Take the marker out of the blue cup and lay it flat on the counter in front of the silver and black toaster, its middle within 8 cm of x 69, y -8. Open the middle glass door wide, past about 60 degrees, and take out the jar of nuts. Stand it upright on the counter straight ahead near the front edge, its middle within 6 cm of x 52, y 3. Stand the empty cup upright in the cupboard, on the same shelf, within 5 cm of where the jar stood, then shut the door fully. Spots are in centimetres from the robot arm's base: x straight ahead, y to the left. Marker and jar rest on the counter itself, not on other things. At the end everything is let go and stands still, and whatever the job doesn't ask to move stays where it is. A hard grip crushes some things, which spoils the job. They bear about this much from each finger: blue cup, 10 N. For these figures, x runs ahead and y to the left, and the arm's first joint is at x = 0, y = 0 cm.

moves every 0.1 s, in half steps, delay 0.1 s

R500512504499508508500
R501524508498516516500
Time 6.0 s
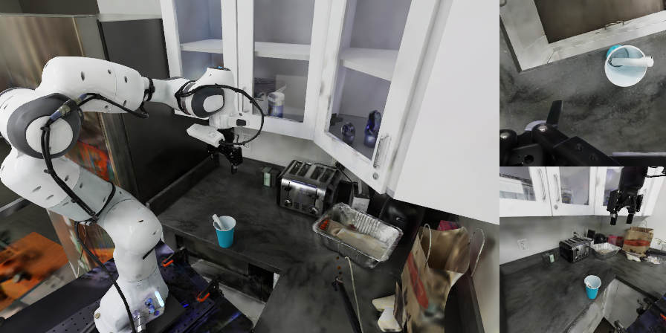C529 R477629470500600500426500567088e396547382

R499538514497526526500
R502546516496534535500
R504548520494538539500
R506548521492540541500
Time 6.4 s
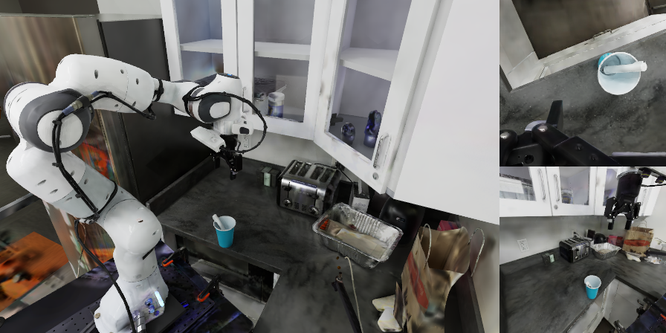C529 R476635471489599500435493575088e400545386

R506546521490540541500
R504544524490540541500
R504542524490538541500
R504540524490538541500
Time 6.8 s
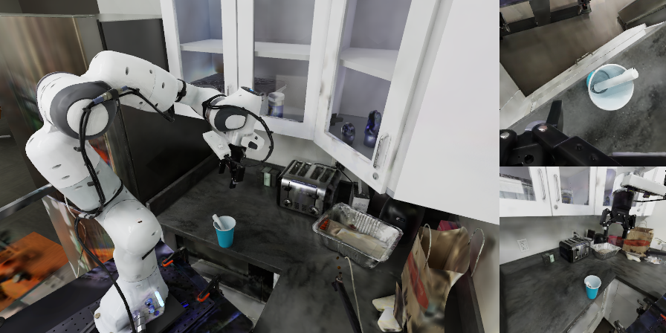C529 R476643474471596501452484587088e410543395

R504540522490538543500
R504540522490540543500
R504540524492540543500
R504542524492540541500
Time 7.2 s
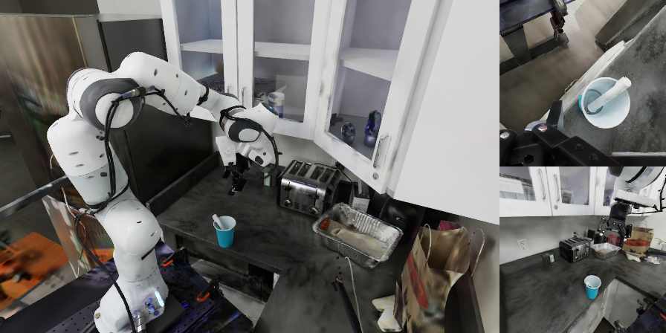C529 R476651476454588506473480594088e420542404

R504540524492538541500
R504540524490538543500
R504540524490538543500
R507540525492538543500
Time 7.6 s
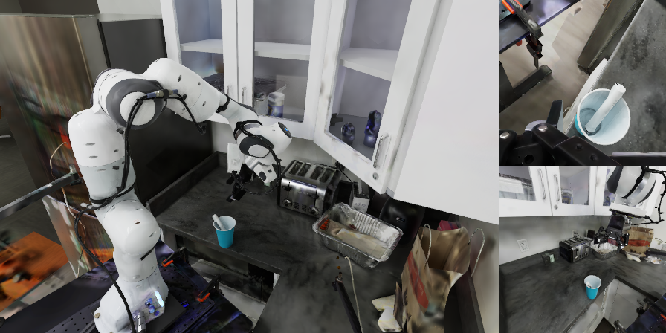C529 R476659479440579514496479598088e430544412

R507540525492538543500
R507540525492538543500
R507540525492538543500
R507542525492538543500
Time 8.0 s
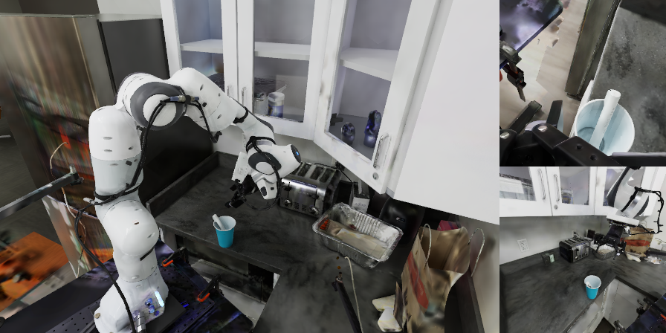C529 R476667482430567525518483597088e440548419

R501550526492534539500
R495558529494530535500
R494540523495520525500
R490538521496514519500
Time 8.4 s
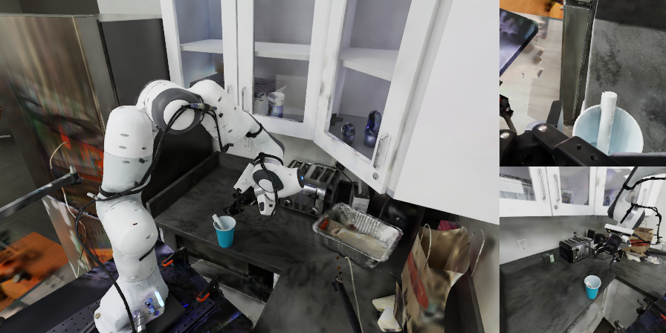C529 R475676485424555535536490593088e449553424

R490532521497510512500
R490530523499508510500
R492526521499506506500
R494526519
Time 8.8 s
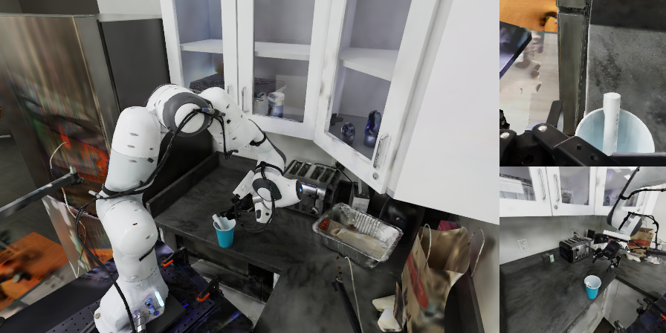C529 R472682487422550538541494591088e453556428

R496524517
R496522517
R496520517
R495520515
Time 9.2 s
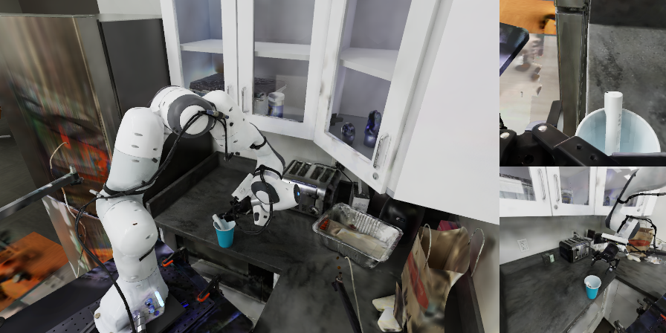C529 R471685488422550538541496591088e455558430

R495520515
R495520513
R497514510
R499510510
